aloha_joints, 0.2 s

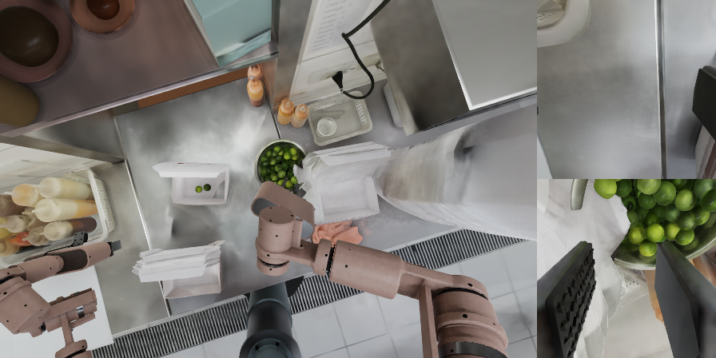R joints 29 104 -28 -66 104 80 -66, 495 -155 224, 38 -25 -89, 65 76 7, 30. L joints 20 71 -57 -93 -64 139 -52, 422 419 179, -1 1 -100, -1 -100 -1, 82. Camera 493 -89 997, 4 -1 -100, -19 -98 0
[0.356, 1.245, -0.998, -1.623, -1.123, 2.423, -0.912, 0.99, 0.503, 1.813, -0.482, -1.146, 1.817, 1.396, -1.158, 0.37]

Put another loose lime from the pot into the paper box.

[0.356, 1.245, -0.998, -1.623, -1.123, 2.423, -0.912, 0.99, 0.426, 1.768, -0.480, -1.123, 1.765, 1.319, -1.055, 0.34]
